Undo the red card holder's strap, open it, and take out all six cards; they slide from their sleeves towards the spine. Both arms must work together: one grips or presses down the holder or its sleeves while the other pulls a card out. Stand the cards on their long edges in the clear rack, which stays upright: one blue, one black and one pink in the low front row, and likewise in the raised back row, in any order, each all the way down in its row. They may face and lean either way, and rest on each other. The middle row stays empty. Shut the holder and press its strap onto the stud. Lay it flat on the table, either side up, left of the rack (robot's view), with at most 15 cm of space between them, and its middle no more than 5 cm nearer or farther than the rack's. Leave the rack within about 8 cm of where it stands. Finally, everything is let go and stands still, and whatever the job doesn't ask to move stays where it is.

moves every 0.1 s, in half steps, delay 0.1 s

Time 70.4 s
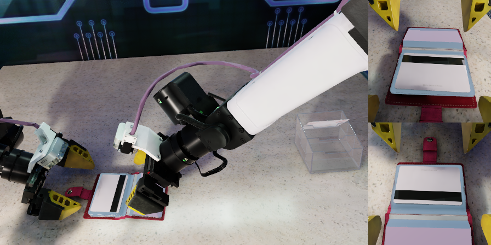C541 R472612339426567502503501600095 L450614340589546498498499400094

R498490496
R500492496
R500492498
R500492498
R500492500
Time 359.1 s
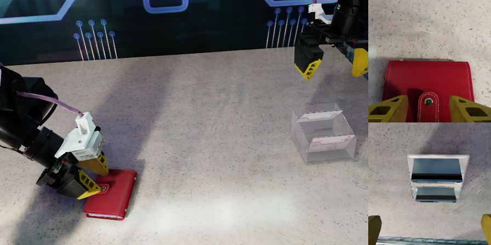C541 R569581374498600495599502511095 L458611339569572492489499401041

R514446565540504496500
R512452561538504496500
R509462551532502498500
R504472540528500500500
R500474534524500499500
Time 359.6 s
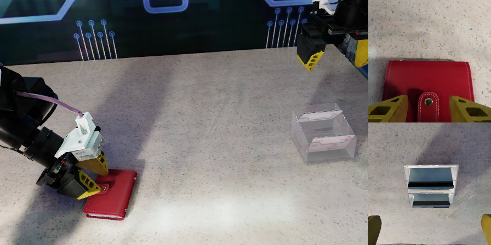C541 R571577379500600504600500509095 L458610339569572492489499401041

R498476526520500501500
R499482516514500501500
R497490510508500500500
R498498504
hold
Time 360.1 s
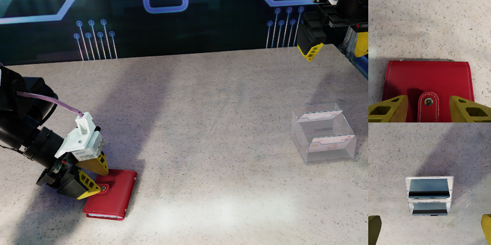C541 R571574382500599513600499509095 L458610339569572492489499401041

hold
R498504498
R498504498
R498502496
R498502498
R498502498
R498502498
R500502498
L502504502502500498500
R500502496 L504508506
R498502498 L506518504
L510526505
L510530503
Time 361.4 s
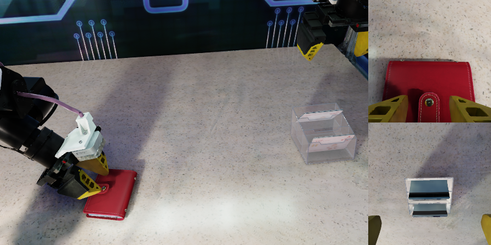C541 R571574382500599513600499509095 L459611340569572492489499401041

L506530496
L502524492
L501522488498500500500
L501518490
L501518490
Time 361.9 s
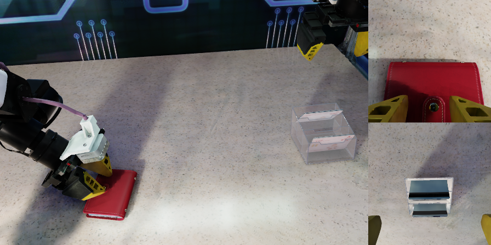C541 R571574382500599513600499509095 L460613340569572492489501401041

L501518490
L501518490
L500514492
L500508496
hold
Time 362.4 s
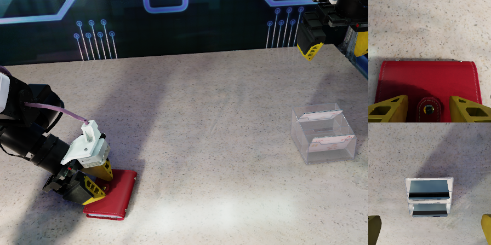C541 R571574382500599513600499509095 L460615339569572492488499401041

L500502500500500500460
L498502498498500500460
L498502498498500500480
L498502498498500500480
L498502498498500500480
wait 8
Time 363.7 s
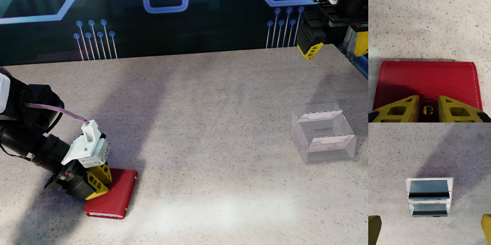C541 R571574382500599513600499509095 L460615340570571492489500401020

L498494494496500502490
L499486490494500502490
L497470490494500502490
L497454490
L498450496498500502490
L500448508506500500490
L501450516512500501490
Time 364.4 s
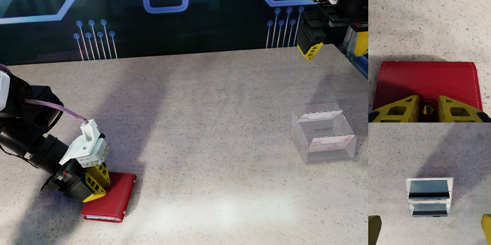C541 R571574382500599513600499509095 L460613337569571487489493401020

L501454518514500501490
L501458518514500501490
L501462518514500501490
L501462518514500501490
L501462520514500501490
